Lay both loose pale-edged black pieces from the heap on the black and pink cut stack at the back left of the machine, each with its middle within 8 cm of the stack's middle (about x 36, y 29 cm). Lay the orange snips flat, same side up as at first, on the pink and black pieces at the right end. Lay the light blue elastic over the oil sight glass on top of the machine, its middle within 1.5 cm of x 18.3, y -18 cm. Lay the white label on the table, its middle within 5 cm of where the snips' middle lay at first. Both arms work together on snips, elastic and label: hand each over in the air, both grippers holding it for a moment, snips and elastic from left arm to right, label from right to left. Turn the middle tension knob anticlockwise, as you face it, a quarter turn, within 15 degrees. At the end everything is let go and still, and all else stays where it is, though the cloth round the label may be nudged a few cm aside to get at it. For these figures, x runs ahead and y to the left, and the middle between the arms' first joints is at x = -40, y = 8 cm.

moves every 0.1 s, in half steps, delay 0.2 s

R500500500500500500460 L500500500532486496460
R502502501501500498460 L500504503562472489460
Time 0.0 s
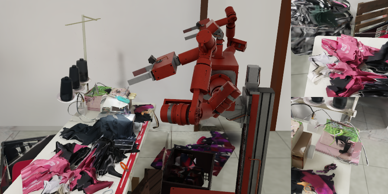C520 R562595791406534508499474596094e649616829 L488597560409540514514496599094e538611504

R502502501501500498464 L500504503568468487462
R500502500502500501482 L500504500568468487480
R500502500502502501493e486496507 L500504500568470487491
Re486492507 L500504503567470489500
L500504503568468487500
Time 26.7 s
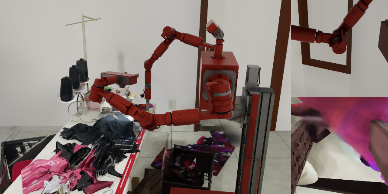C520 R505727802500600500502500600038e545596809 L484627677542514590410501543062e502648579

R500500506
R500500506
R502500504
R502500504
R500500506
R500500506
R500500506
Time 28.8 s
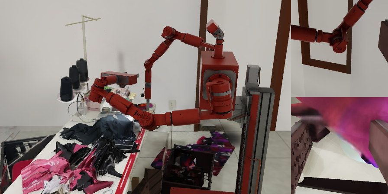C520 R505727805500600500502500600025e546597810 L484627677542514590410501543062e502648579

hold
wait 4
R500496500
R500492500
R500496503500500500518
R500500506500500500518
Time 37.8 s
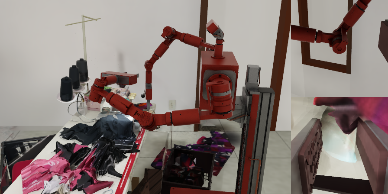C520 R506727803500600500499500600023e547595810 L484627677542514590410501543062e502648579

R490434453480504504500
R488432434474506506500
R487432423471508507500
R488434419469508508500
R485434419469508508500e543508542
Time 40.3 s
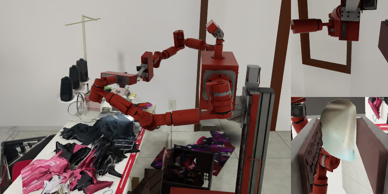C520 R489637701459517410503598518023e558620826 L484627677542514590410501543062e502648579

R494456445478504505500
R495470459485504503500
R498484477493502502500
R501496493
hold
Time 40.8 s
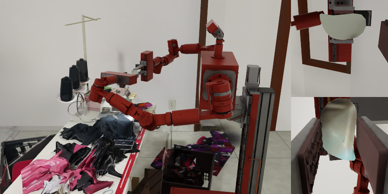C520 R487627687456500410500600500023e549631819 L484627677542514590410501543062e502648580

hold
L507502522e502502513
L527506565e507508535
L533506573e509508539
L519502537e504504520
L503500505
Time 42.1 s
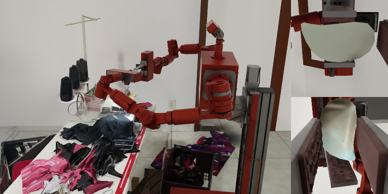C520 R487627687456500410500600500023e549631818 L489627689543514589410500543059e503649585

L500500500500500500490
L500500500500500500490
L500500500500500500490
L500500500500500500490
L500500500500500500490
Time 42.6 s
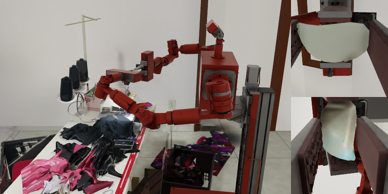C520 R488627687456500410500600500023e549631818 L489627689543514589410500543043e503649585

L500500500500500500495
L500500500500500500495
L500500500500500500495
L500500500500500500505
hold
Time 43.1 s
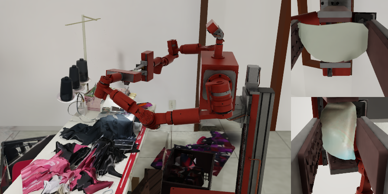C520 R488627687456500410500600500023e549631818 L489627689543514589410500543043e503649585

hold
R499500502498500499515
R500500500500500500515
R500500500500500500505
hold
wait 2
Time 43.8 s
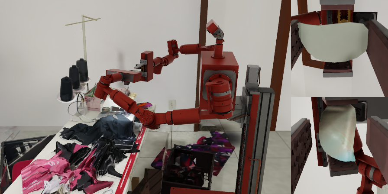C520 R487627687456500410500600500038e549631819 L489627689543514589410500543043e503649585

R507490511500500500513
R512480523500500500513
R512476529500500500518
R512478529500500500514
R505488515
R500498503
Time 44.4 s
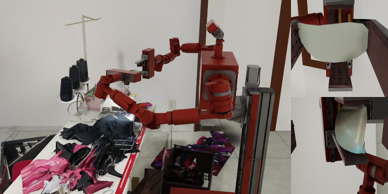C520 R490623693456500410500600500065e552628822 L489627689543514589410500543043e503649585

hold
hold
L503516497493500505500e498498496
L509562484479502516500e496496480
L510620461457502529500e494492461
L501670428438500539500e493490444
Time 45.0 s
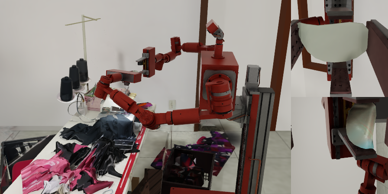C520 R490622693456500410500600500065e554627823 L490633687542522588410498544043e503649582

L487704389424500543500e495490432
L472716348416498544500e497488426
L460706309413496544500e501488422
L456678287415498541500e505488423
L457640288423498535500e509488431
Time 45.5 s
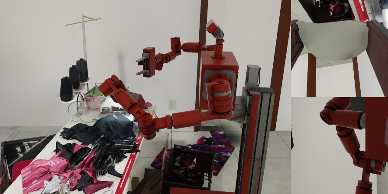C520 R490622693456500410500600500065e554627823 L486686654520587546412495547043e502646566

L466598308437498528500e509492440
L478564350452498522500e509494455
L489532412471498512500e506496474
L496510468489500504500e502498491
L498500496
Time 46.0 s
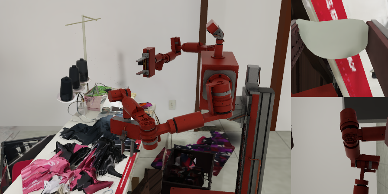C520 R490622693456500410500600500065e554627823 L479711609497600495411500546043e504644553

hold
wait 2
L492534506e503516505
L479596519e509544521
L480608517e509548523
L494554508e507524511
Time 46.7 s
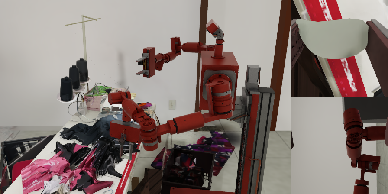C520 R490622693456500410500600500065e554627823 L476720611496600494411499546043e504646553

L502510501
hold
hold
hold
L500500503500500500514
L500500500500500500510
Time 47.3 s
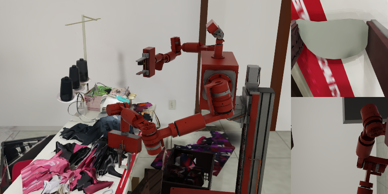C520 R490622693456500410500600500065e554627823 L476728611497600493411500546043e505651556

hold
hold
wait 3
L496478486501506498500
L489454472504514498500
L479442448505524497495
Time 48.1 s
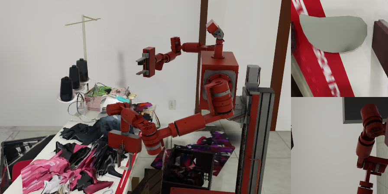C520 R490622693456500410500600500065e554627823 L476726611497600494412500548053e506650553

L474440425507532495495
L478450434505528497495
L481458445505522497500
L491478471504512498500
L497496495
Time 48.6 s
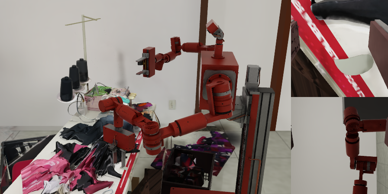C520 R490622693456500410500600500065e554627823 L470712596500600500428500569047e507644542

hold
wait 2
L490498487e503500497
L469498450e510504482
L450498405499502502500e520508464
L448502372e528512455
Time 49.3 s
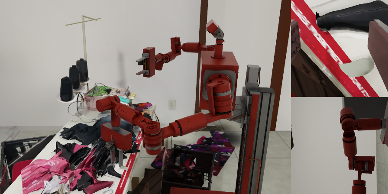C520 R490622693456500410500600500065e554627823 L466710590499600501429499570047e509643538

L459504360e530512452
L474504376501500498500e528508461
L491504421e518504476
L497502469e506502492
L500500494
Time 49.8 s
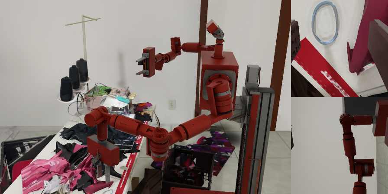C520 R490622693456500410500600500065e554627823 L457711558499600500429499571047e515645529

hold
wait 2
L506536505e504516501
L523600517498498499500e518548500
L531608519e523552501
L519556508e514526499
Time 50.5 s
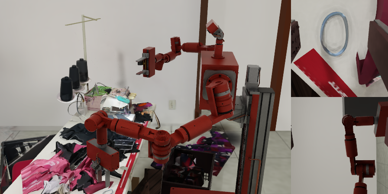C520 R490622693456500410500600500065e554627823 L458721559499600501429499570047e517648528

L504512501
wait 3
L499500502
L496500505
L497500503
hold
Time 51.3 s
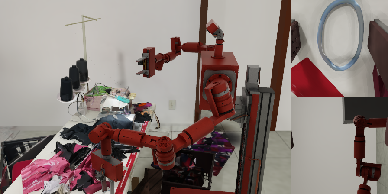C520 R490622693456500410500600500065e554627823 L461728561500600500429500571047e519653528

L500502500
L500504500
hold
L500504500
L500504500
L500504500
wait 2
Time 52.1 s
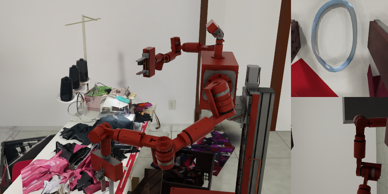C520 R490622693456500410500600500065e554627823 L460728561500600500429500570047e519653528

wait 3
L500500500500500500495
L500500500500500500495
L500502500500500500490
L500502500500500500490
L500500500500500500490
L500500500500500500490
L500500500500500500490
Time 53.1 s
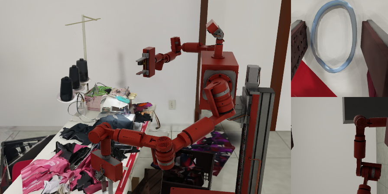C520 R490622693456500410500600500065e554627823 L460728561500600500429500570033e519653528

L500500500500500500490
L500502500500500500490
L500500500500500500495
L502480501500500500495
L502460504501500498495
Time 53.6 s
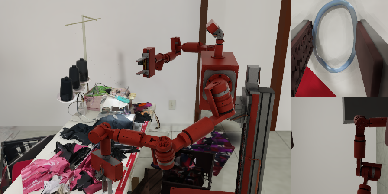C520 R490622693456500410500600500065e554627823 L460728561500600500429499570028e518653528

L505444525508496496505
L510432547517492496500
L514432567523490491500
L515434578528488489500
L517434582529488491500
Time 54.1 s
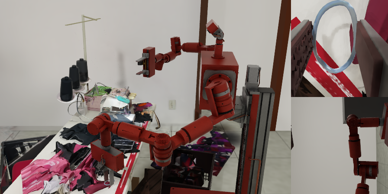C520 R490622693456500410500600500065e554627823 L463715570504599511425496566028e517650529

L517436582528488489500
L517436582528488489500
L518434581529488491500
L518434581529490491500
L517434582528490489500
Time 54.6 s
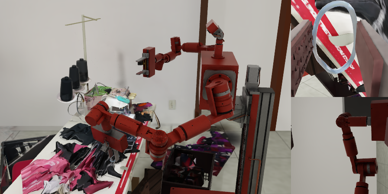C520 R490622693456500410500600500065e554627823 L467697592510592539417487554028e514649533

L517434582528488489500
L518434581528488492500
L518434581529488491500
L518436581528488489500
L518436581528488489500
